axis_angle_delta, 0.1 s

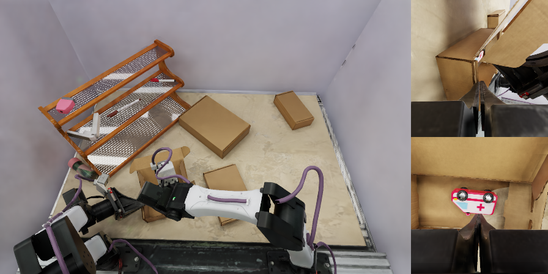R 188 115 66, 59 20 -78, 37 -93 4, 0. L 169 227 60, 60 -75 -30, 7 -32 95, 0. Camera -89 -3 856, 56 1 -83, 3 -100 0

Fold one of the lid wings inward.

right position: 0.9 -3.3 2.6; rotation: 0.48 0.78 -0.41 3.7; gripper: 3.1
left position: -0.2 0.2 -0.8; rotation: 0.66 0.73 0.17 2.9
